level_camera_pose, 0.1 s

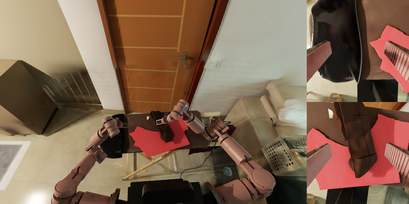R 80 926 551, -10 90 42, 98 1 21, 81. L -260 966 529, -2 93 37, 100 0 6, 81. Camera 1129, 0 78 63, 100 1 0
R520732388490590542598501521081 L435741382498593537600500506081

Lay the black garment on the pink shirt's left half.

R519734389492590543597498523073 L436744383498593536600500506075
